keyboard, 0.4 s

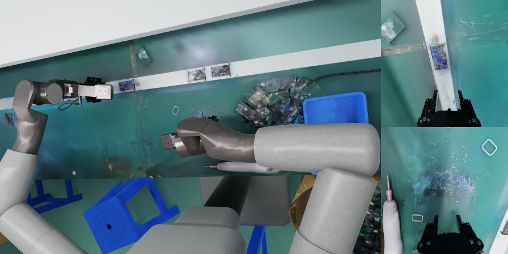R -193 849 -108, -1 100 -1, -21 0 98, 39. L -630 830 19, 0 100 0, -6 0 -100, 46. Camera 895, -32 94 -12, 95 32 0

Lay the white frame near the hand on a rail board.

R> d30 f3 s57 e5
